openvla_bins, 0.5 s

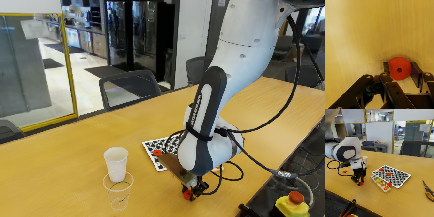R 92 298 741, -5 90 43, -60 -37 71, 37. Camera 593, 4 -90 -42

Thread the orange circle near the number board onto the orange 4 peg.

150 89 142 133 128 128 0
